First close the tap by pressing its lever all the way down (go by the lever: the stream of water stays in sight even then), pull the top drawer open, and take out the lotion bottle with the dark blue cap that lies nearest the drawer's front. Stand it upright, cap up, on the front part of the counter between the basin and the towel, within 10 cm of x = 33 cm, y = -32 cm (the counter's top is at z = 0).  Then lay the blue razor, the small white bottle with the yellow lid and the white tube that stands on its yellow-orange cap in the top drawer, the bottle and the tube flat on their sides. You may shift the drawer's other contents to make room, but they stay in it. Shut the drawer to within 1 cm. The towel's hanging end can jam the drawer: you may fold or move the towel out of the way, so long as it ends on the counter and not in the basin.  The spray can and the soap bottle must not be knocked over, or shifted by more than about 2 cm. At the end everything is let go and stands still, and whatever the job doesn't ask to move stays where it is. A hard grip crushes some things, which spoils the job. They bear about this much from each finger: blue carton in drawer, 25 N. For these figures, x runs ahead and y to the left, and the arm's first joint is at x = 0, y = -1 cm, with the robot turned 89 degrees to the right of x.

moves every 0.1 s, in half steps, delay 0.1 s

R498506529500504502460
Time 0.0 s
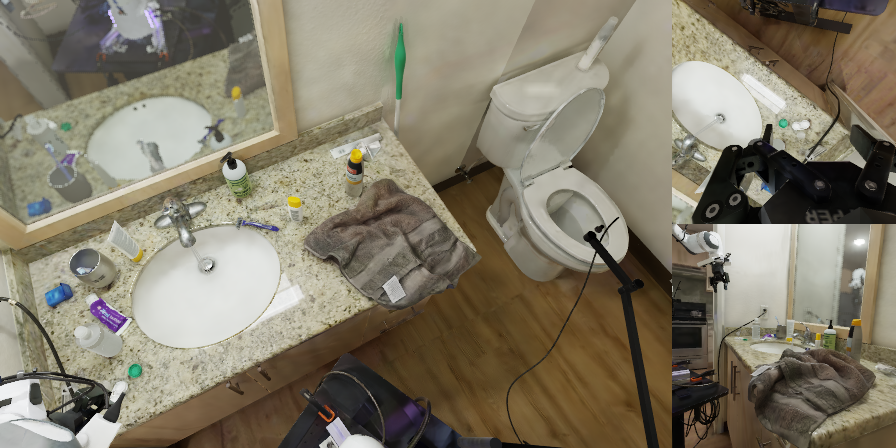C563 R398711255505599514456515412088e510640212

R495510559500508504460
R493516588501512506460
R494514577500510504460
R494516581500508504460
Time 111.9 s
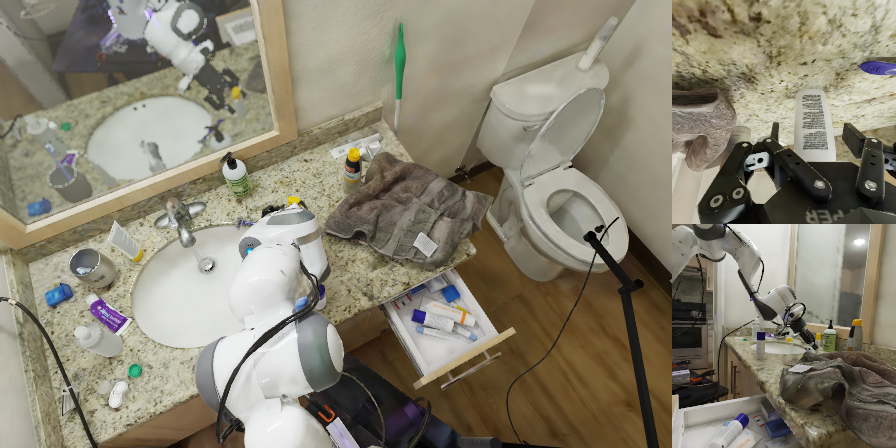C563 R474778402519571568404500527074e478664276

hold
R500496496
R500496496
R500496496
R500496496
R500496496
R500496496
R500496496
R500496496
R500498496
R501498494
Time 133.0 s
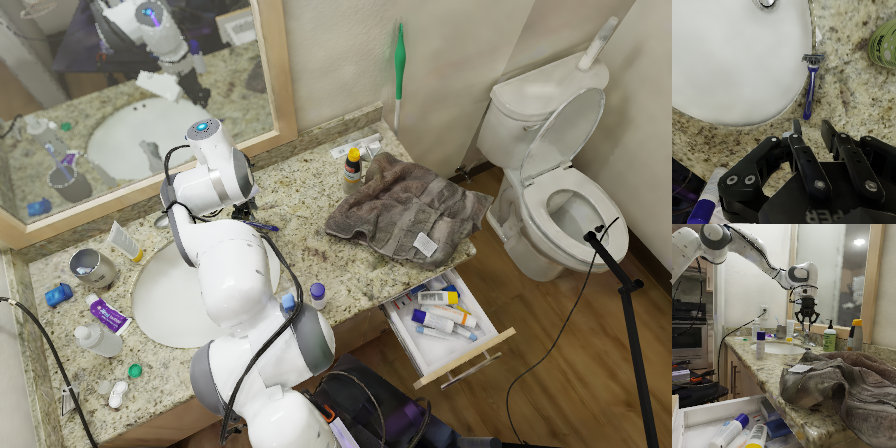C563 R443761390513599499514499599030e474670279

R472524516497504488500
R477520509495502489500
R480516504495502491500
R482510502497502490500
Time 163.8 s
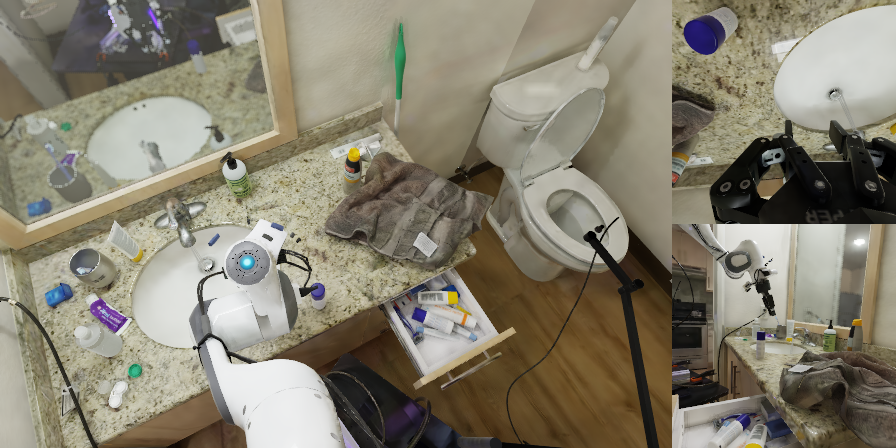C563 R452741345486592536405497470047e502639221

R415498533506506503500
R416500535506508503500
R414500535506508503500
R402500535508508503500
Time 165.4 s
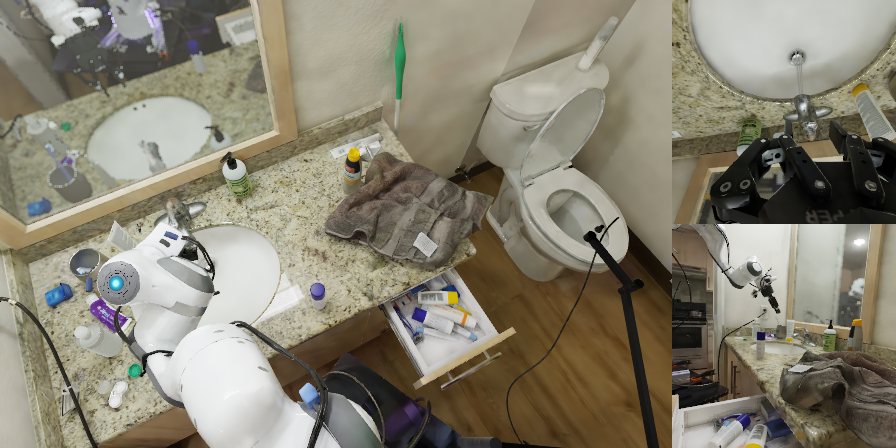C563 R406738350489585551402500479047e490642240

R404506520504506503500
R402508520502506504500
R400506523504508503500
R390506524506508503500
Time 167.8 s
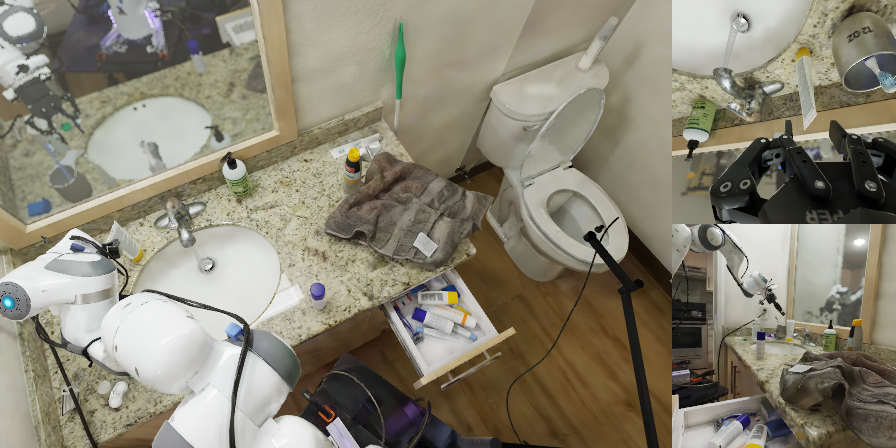C563 R362741358493576564401500489047e466659261

R487516506
R490512503
R494506503
hold
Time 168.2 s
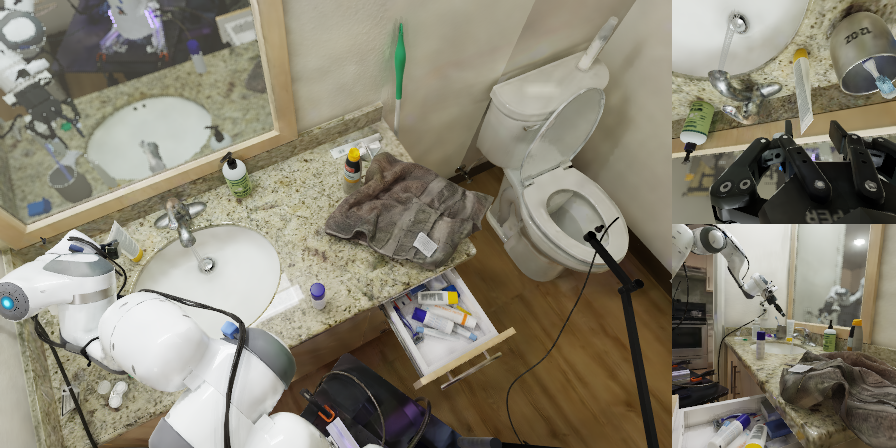C563 R360744358493576564401500490047e464661262

hold
R504496500
R504498498
R504498498
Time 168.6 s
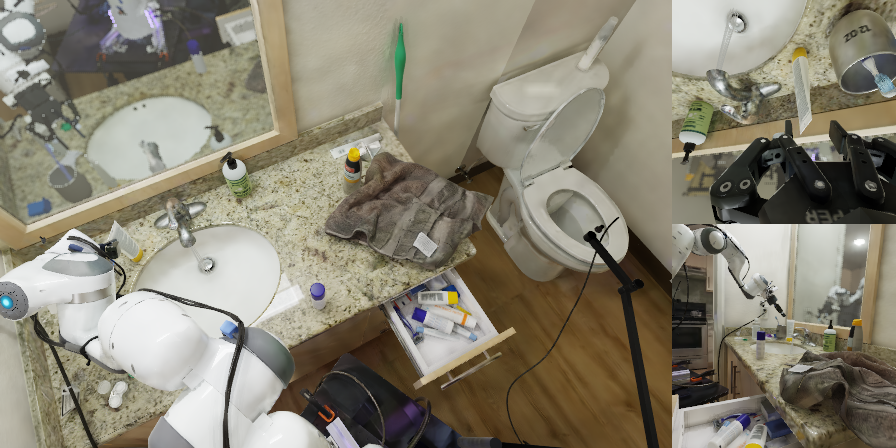C563 R360743359493576564401500490047e464661262

R504498498
R504498498
R504498498
R504498498
R504498498
R504498498
R504498498
R504498498
R504500498
R504500498
R504502498
R504502498
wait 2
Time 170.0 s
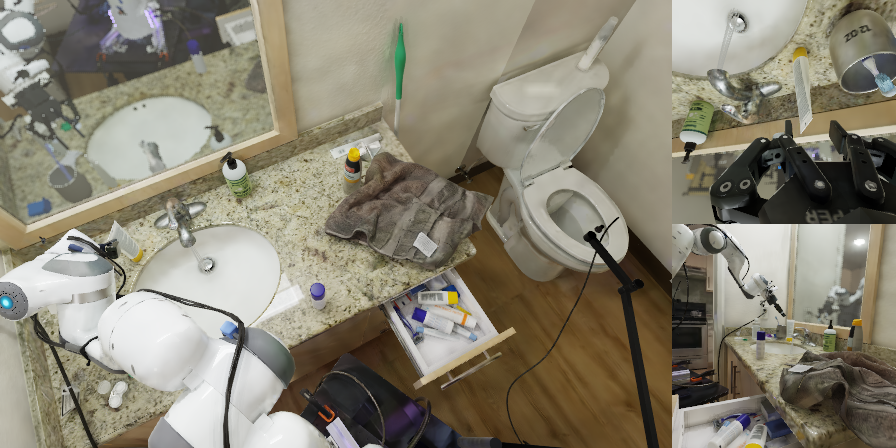C563 R360743359493576565401500490047e464661262

hold
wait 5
R494524517
R492546533
R490548535
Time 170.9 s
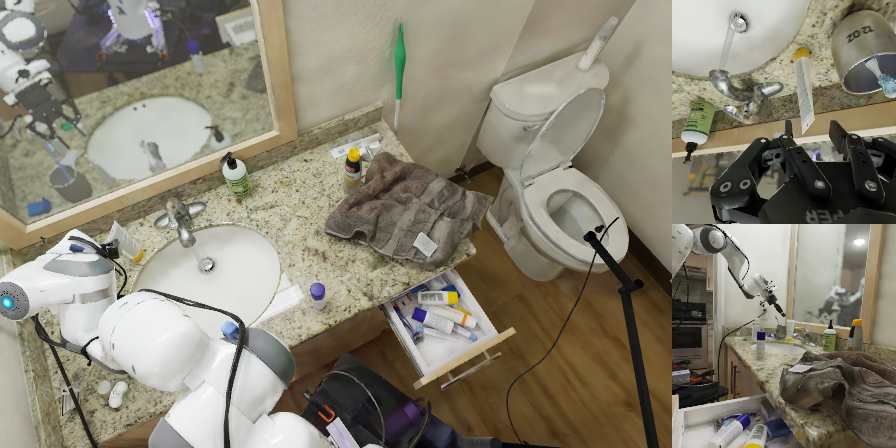C563 R362744359494576564400501490047e464662262

R483556544
R476552547
R471542546
R471538544501498506500
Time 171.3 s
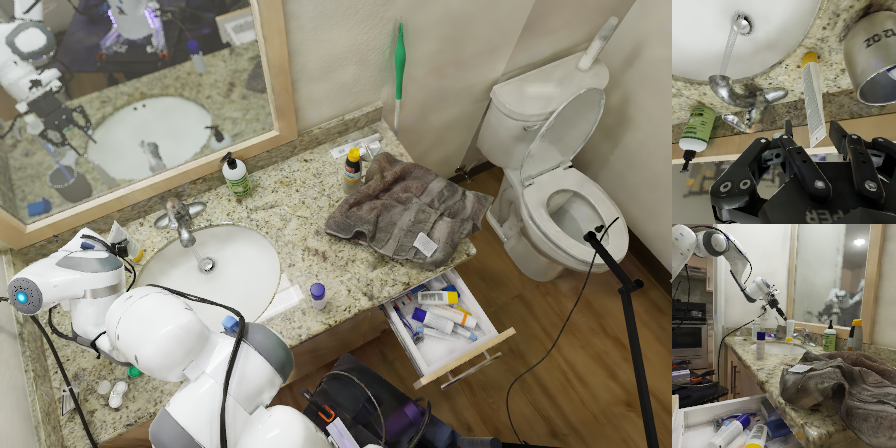C563 R363752363495577564400502490047e463664265

R471532540501498506500
R472528538
R474522534
R473520530
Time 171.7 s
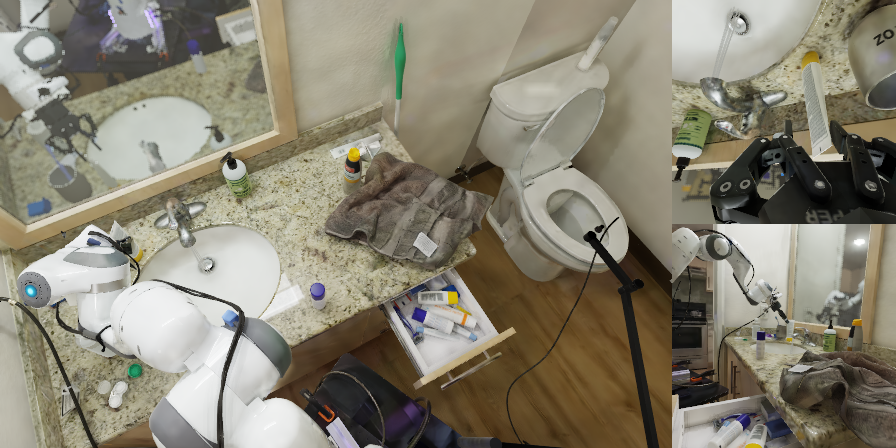C563 R362755367495577563400501491047e461667268

R473520530
R473522530
R475522529
R475520527
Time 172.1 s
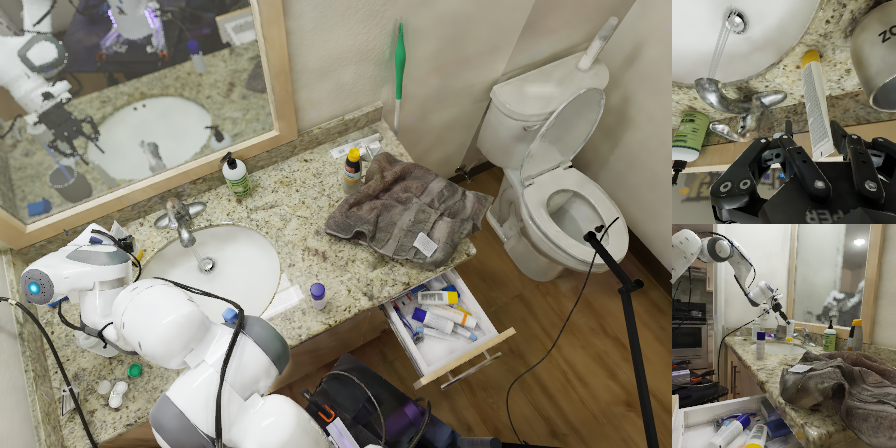C563 R362757368495577563400501491047e461669269

R477516523
R476510519
R478508517
R478506517
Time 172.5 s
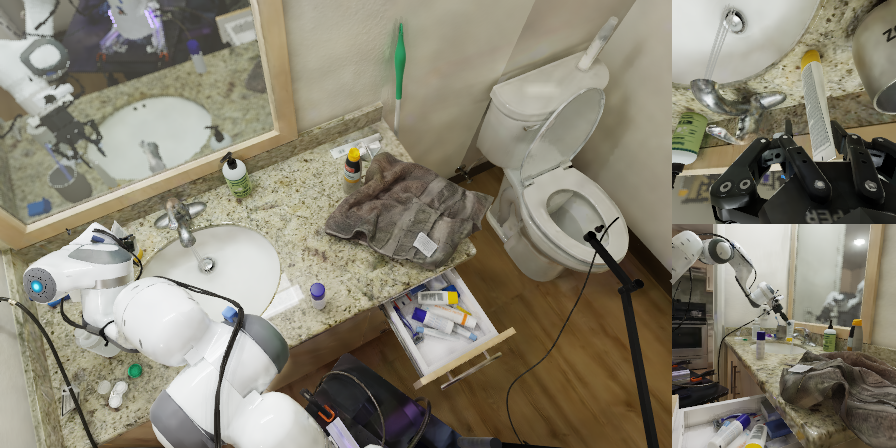C563 R362758369495577563400501491047e460671270

R480508517
R482508514
R487508510
R493504505
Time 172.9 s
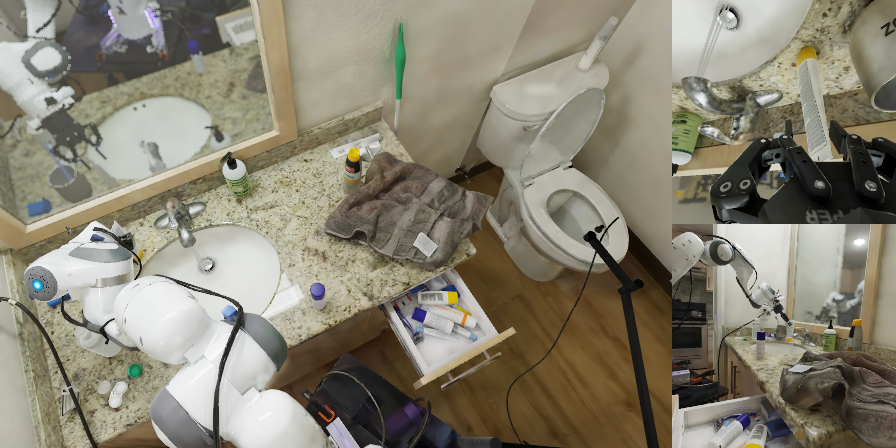C563 R360759371493577564401499490047e459672271

R496500500
R500496498
R502496498
R502496498
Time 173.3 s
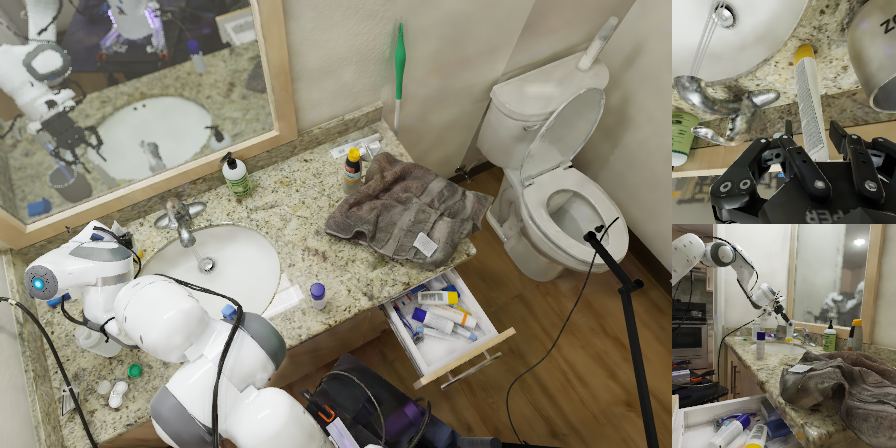C563 R359760372493577564401499489047e459673271

R504498498
R504498498
R504498498
R504498498
R504498498
R504498498
R504498498
R504498498
R504498498
R504498498
R504500498
R504500498
R504502498
R504502498
R503502496500500498460
R503502496500500498460
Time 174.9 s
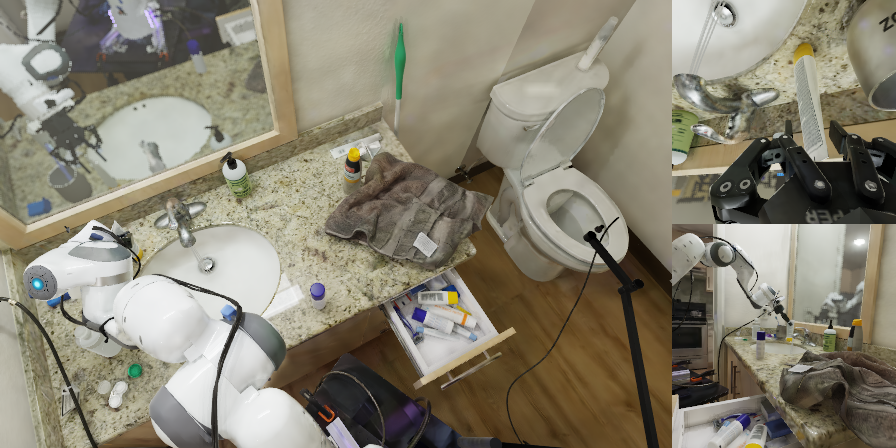C563 R359759372493576564401499489044e459673271

R504500498500500500460
R502500498500500500466
R502498500500500500476
R502500500500500500486
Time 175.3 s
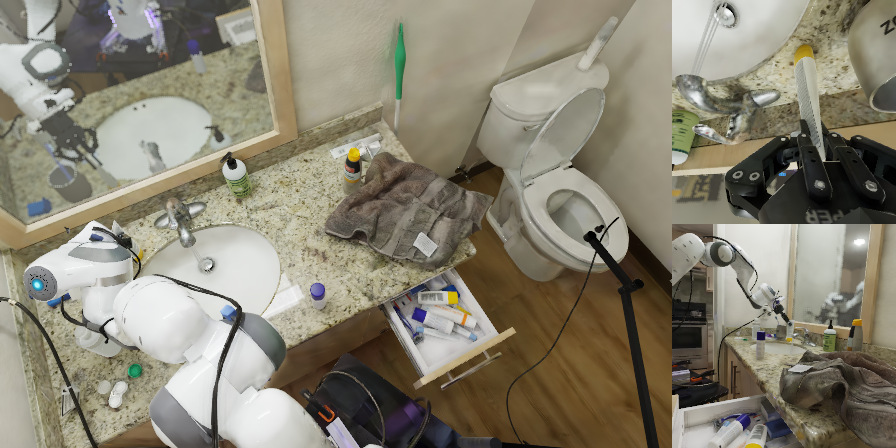C563 R359759371493577564401500489005e459673271

R500500500500500500495
R500500500500500500495
R500500500500500500495
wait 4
R500476498
R502452498
R503424494
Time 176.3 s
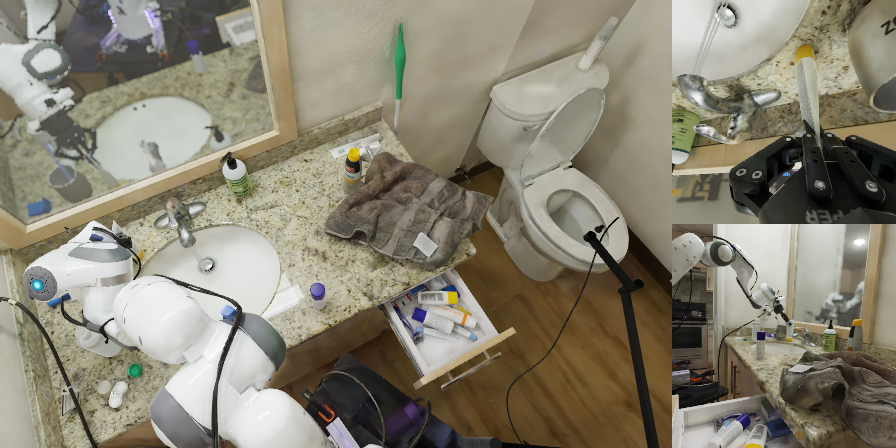C563 R359758371493576564401500489005e459672271

R504404487
R510394470
R519390455
R529392442
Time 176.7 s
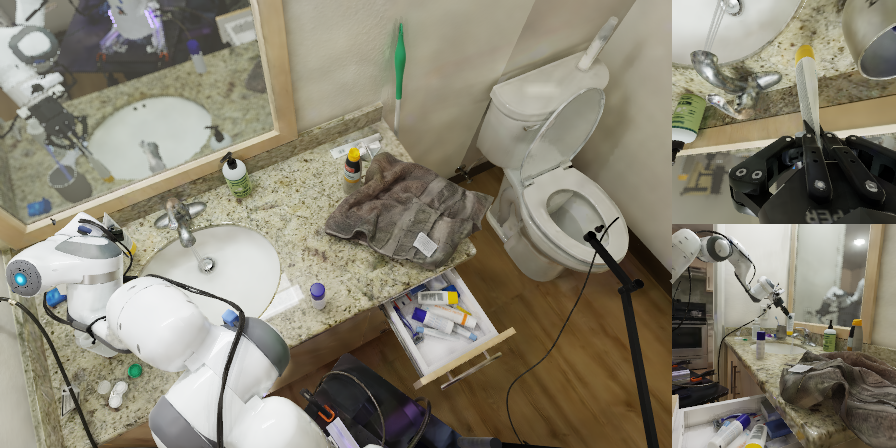C563 R360743369493576565401500490005e462666266

R536394435
R530428450
R522462467
R514490484
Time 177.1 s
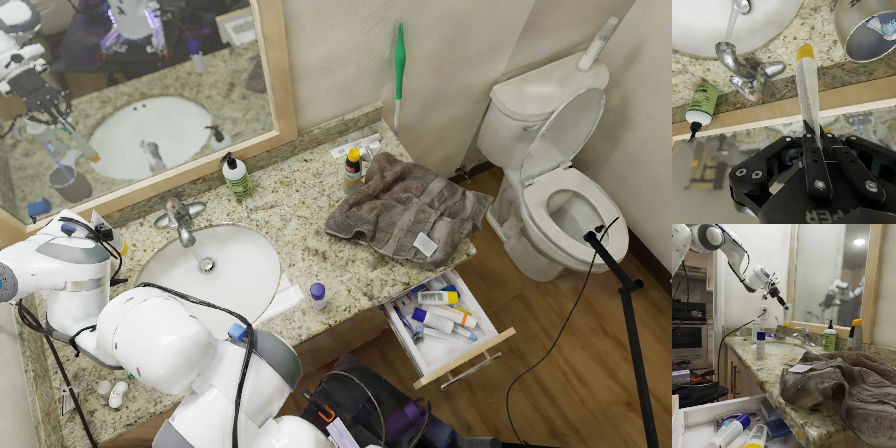C563 R363728362493575565401500490005e467658260

R505506493
R500508498
R496502500
R492496501
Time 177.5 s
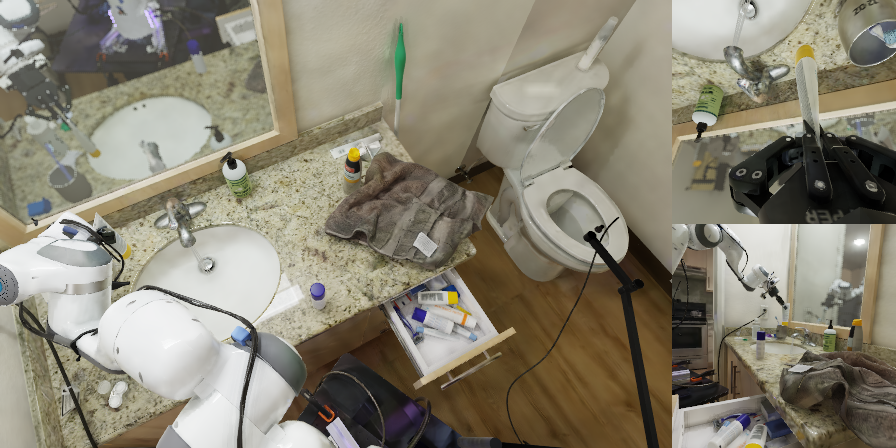C563 R365730361494576564401501490005e469657259

R492496501
R492496503
R492496503
R495496505
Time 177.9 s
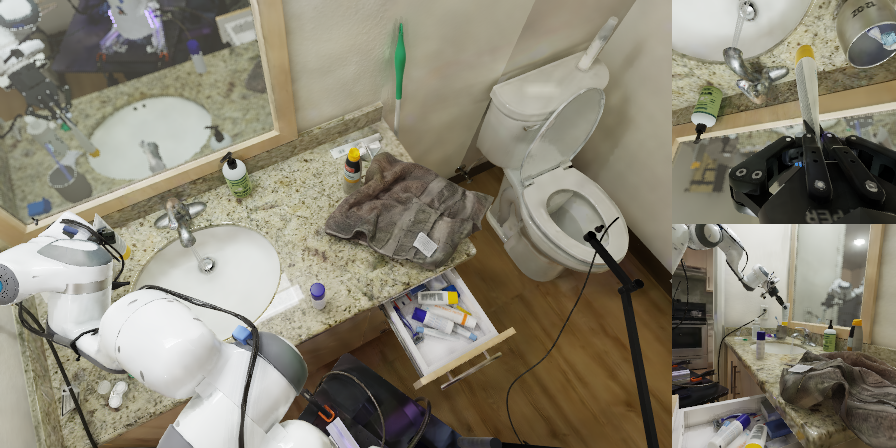C563 R365730361494577564401501489005e469657259

R495496505
R495498505
R497500504
R496502502
R496502502
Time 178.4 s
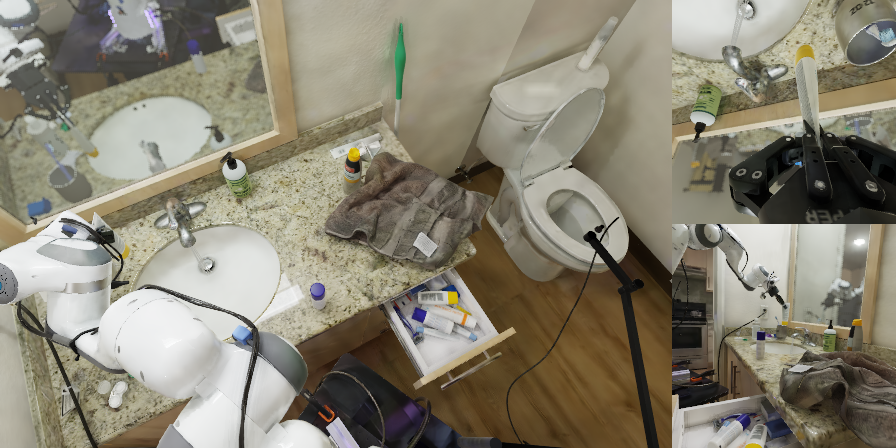C563 R364729361493577564401500489005e469657259

R498504502
R498504502
R498504502
hold
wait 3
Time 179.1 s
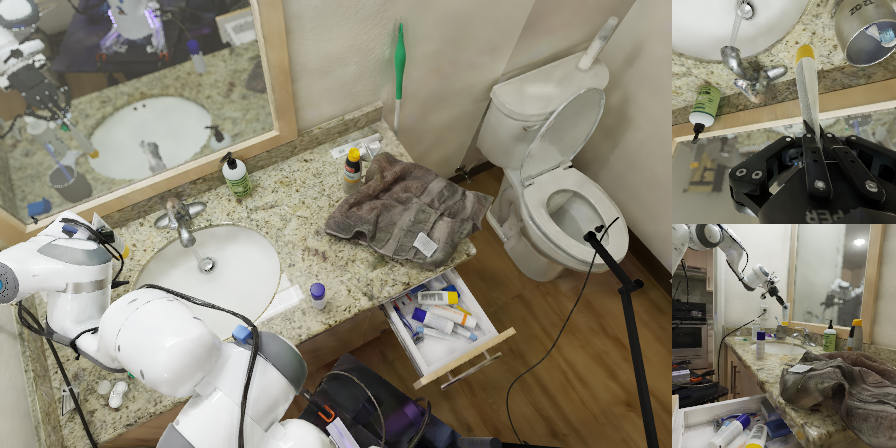C563 R364729361493577564401500489005e469657260

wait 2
R530500500494504499495
R561500502485508496495
R589498503479512495495
R586494497483512492495
R595492488483512492495
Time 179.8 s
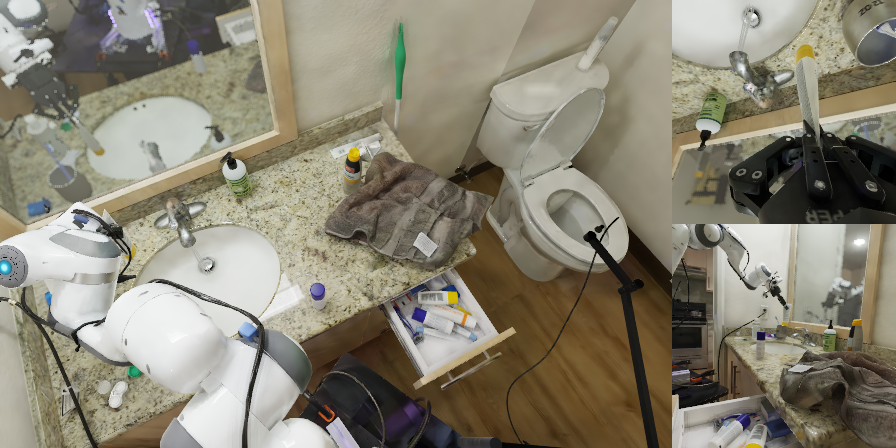C563 R370730364495581559400499492005e471657261

R600496475481512490495
R611498472476514489495
R597498474481512490495
R599498473481512490495
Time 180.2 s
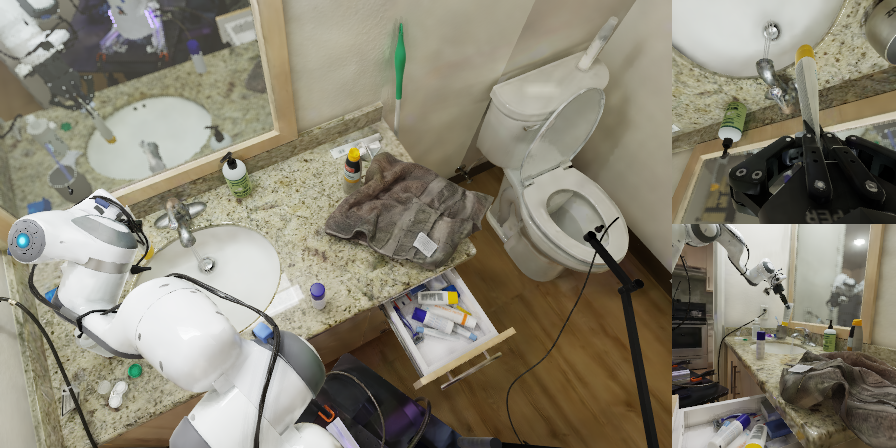C563 R382730365500586551400501498005e475654260

R603500473479514491495
R611500472477516491495
R594498474481512492495
R595498474481512492495
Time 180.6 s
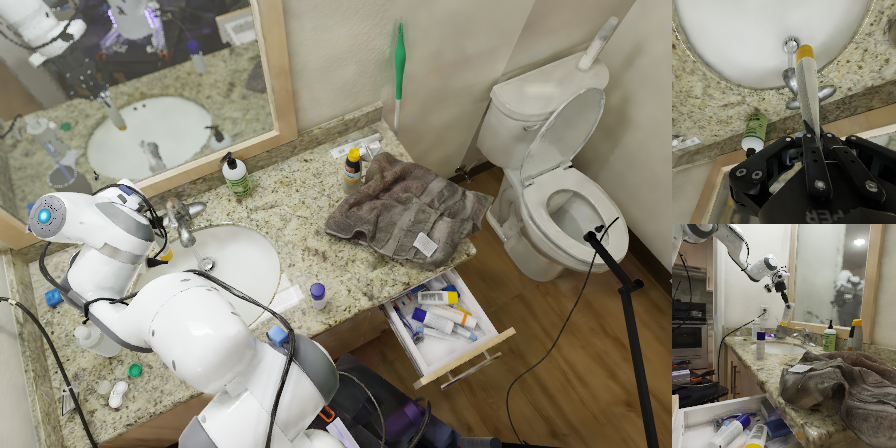C563 R395730366505591541400503504005e479652259

R599500471481514492495
R609500470479516493495
R593498472481512494495
R597496474481512494495
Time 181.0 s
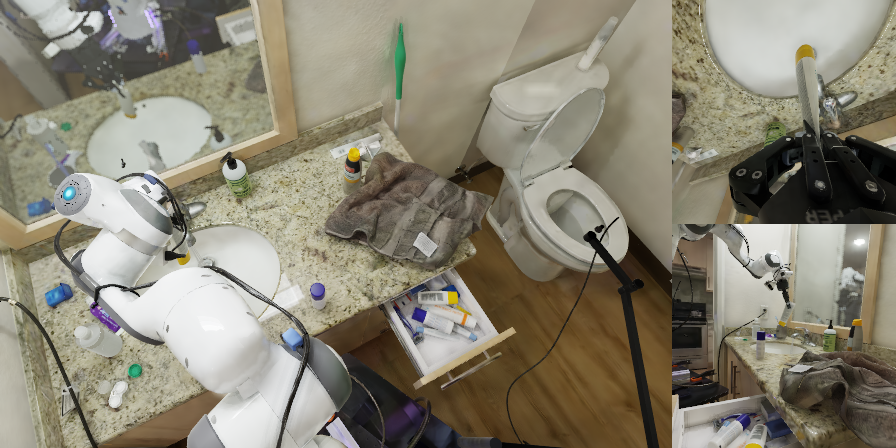C563 R408730366508595531401505510005e483650258

R601498473481514492495
R612498474479516493495
R594498474483514494495
R595498474481514494495
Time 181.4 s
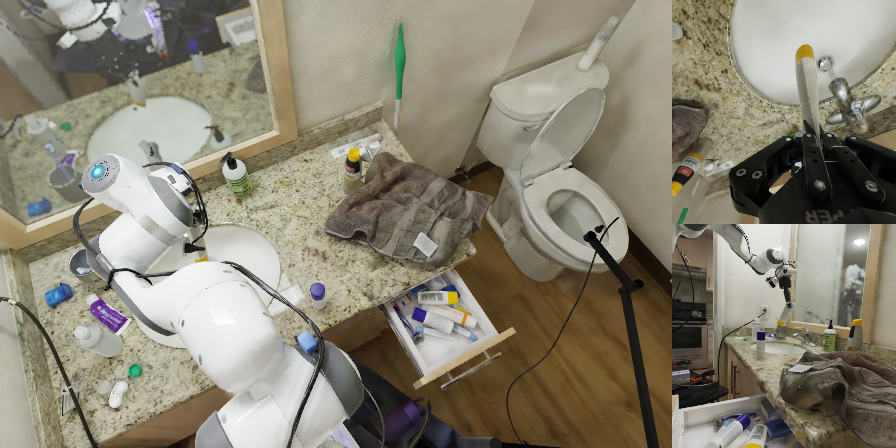C563 R419730366511597523401507515005e485649257

R597498472479516495495
R607498472479516495495
R590496475483514496495
R592496476481514496495
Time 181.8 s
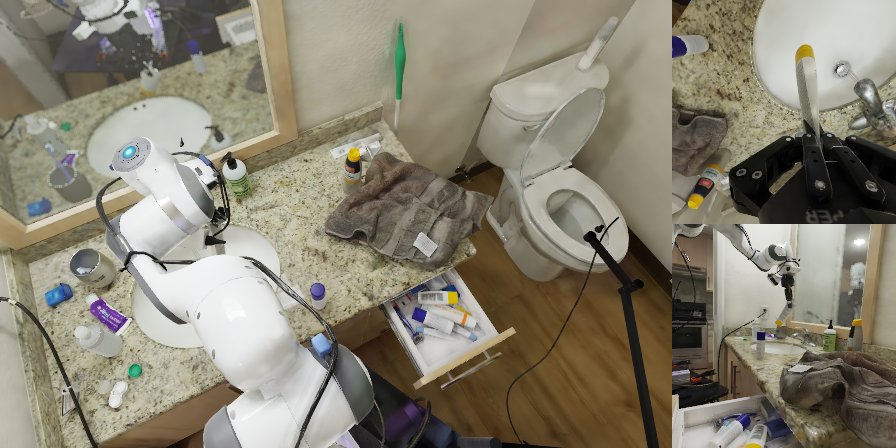C563 R432730366512598514403509521005e488648257

R593496472481516496495
R601496473479518497495
R586494475481514496495
R586492477481514496495
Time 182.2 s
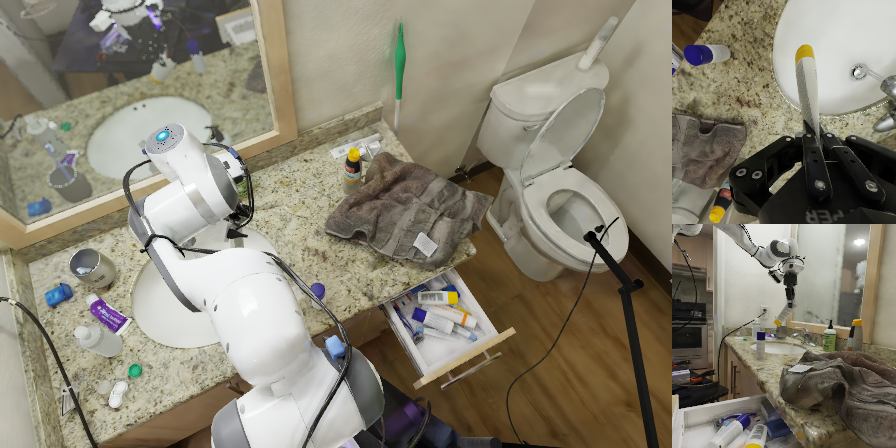C563 R447730366513599504405512527005e491648258

R588492477481516496495
R596490480480518499495
R580490480482514498495
R582490482482514498495
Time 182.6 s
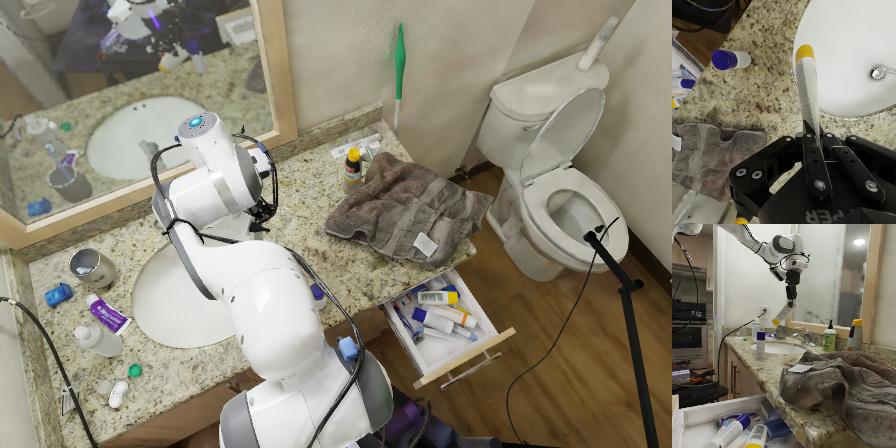C563 R459730366513599495407514533005e494648259

R583492484482516498495
R591494485480518499495
R575496487482516500495
R577498488482516500495
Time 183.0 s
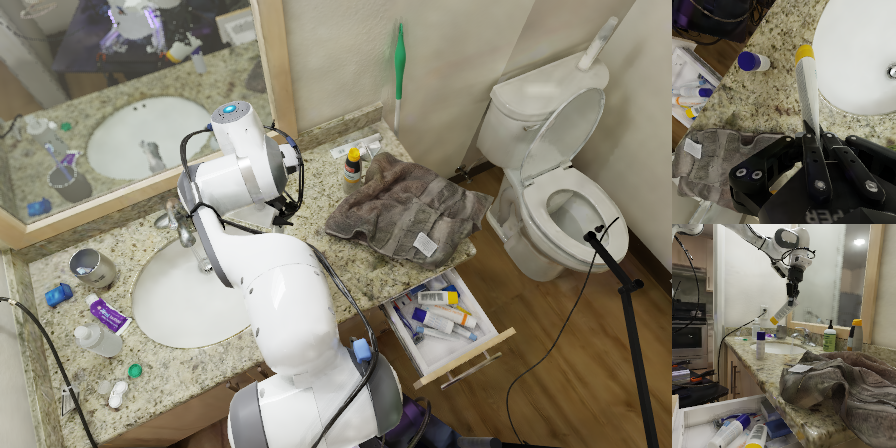C563 R470729365513599488409516537005e496648260

R579498488480516501495
R587498489480518501495
R571498491482516500495
R573498491482516500495
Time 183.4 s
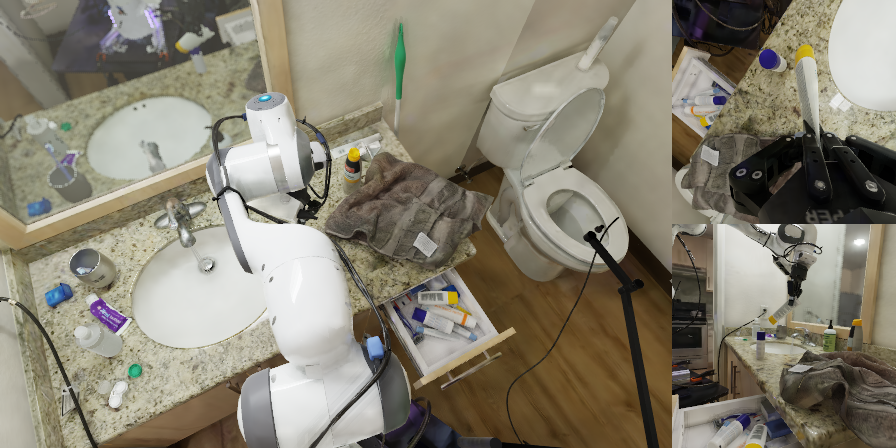C563 R483730365510598481411518542005e499649262

R577496488482516500495
R585496489480518501495
R571496489482516500495
R573498489482516502495
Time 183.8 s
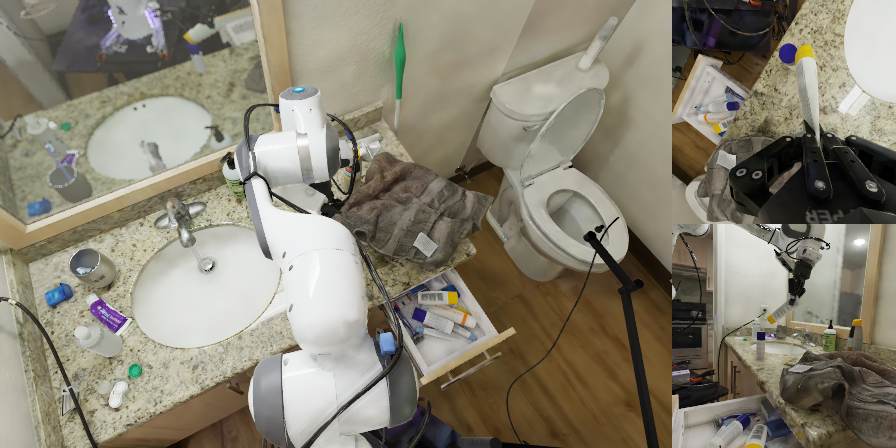C563 R495730365508596474414520547005e502651266

R575502485482518502495
R584504481482518502495
R570502483484516500495
R570504479484516502495
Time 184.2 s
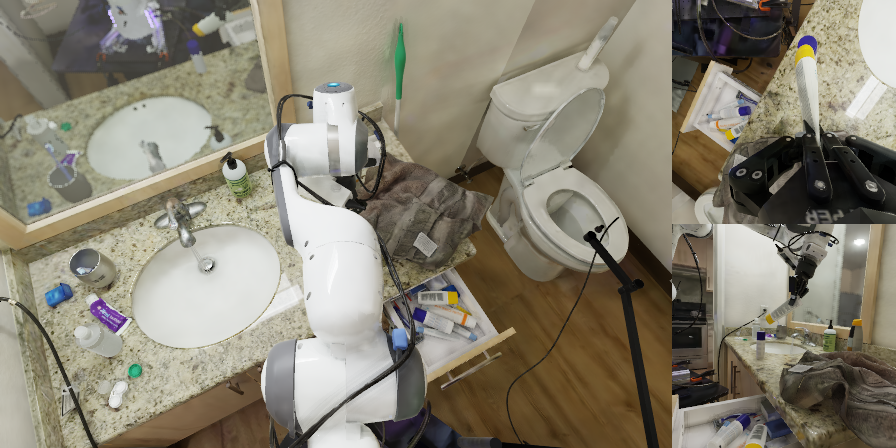C563 R509731365504594467418522552005e505654269

R571506475482518502495
R581510472482520502495
R567508475484516502495
R567512471484516502495e515516520
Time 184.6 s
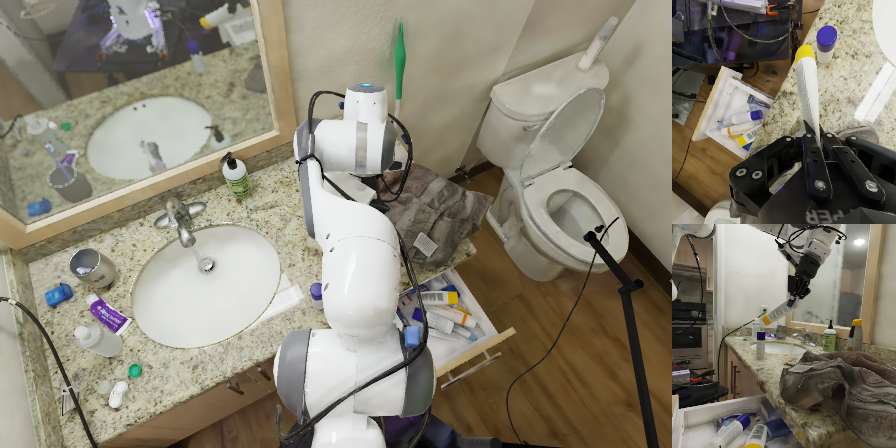C563 R519733363501593462421524556005e509655272

R568514465484516502495e514516518
R574518461482518500495
R558512466484516500495
R558516463484516500495
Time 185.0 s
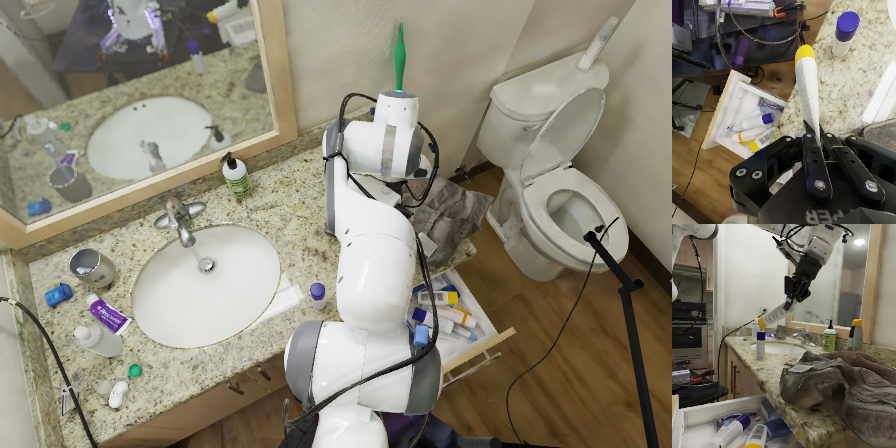C563 R532737359496590457425526561005e512658274

R561520458484518502495
R570524451484520502495
R557520457486516502495
R557522453484516504495
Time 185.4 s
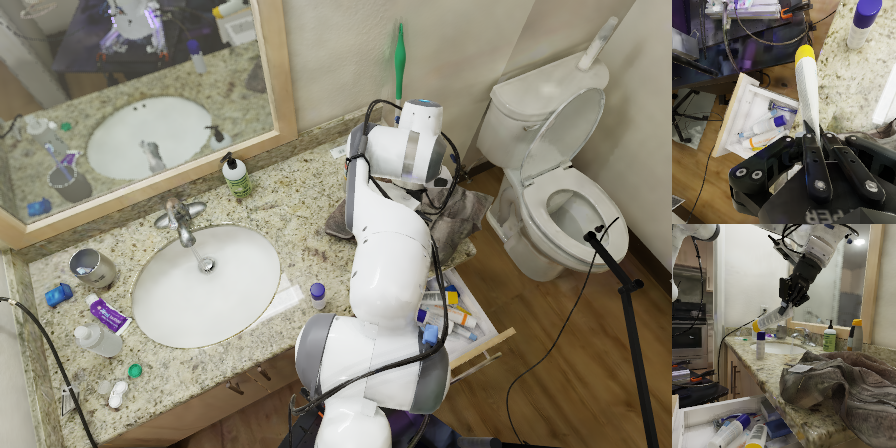C563 R541740356493588454429528564005e515659276

R556526449484518504495
R561530442484520502495
R550524449486516502495
R550526445486516504495
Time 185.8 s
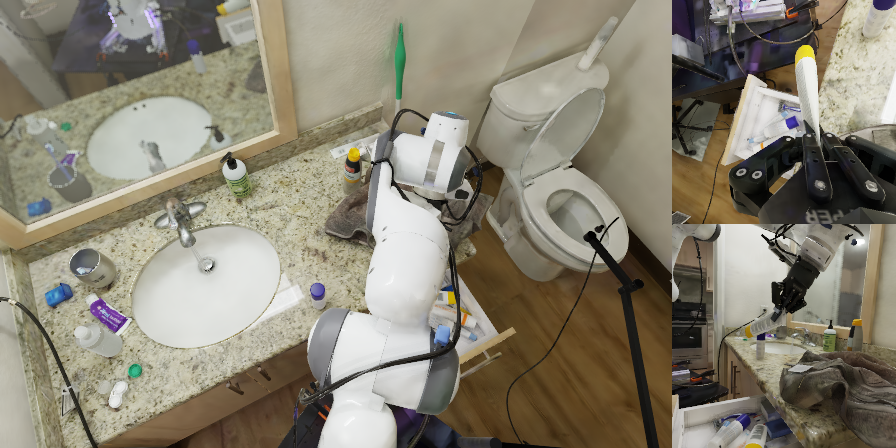C563 R552746351488586450434530568005e519662277

R551526443484518504495
R559530438484520504495
R548524446486516502495
R550526445486516502495
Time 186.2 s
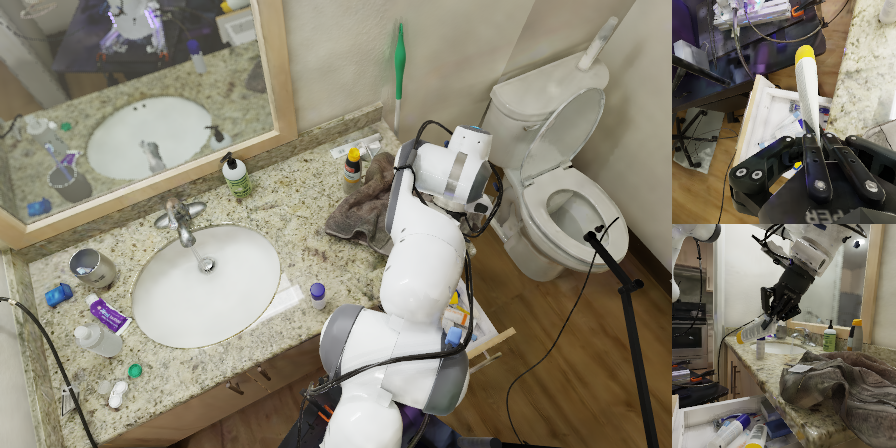C563 R561750346484584448437532571005e523663278

R552528445486518502495
R557530442486520504495
R546524450488516503495
R550526451488516503495
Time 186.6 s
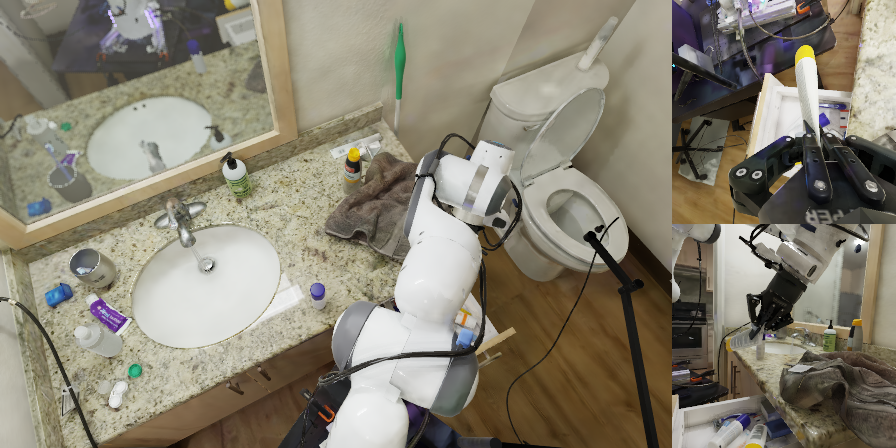C563 R571756339478581446443534575005e528666279

R554526451488518501495
R560530450486518502495
R551524459488516501495
R554528461488516501495
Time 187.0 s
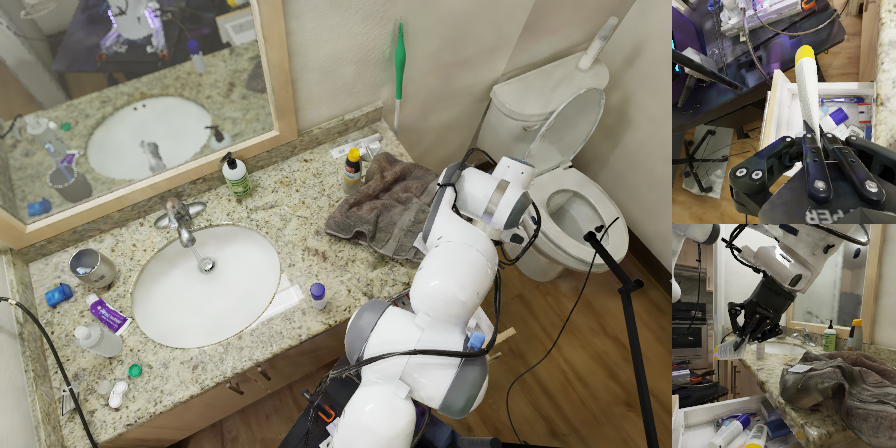C563 R580762332474579445448536577005e533669280

R554530461488518501495
R559534456488518501495
R546524464488516503495
R540536465488516503495
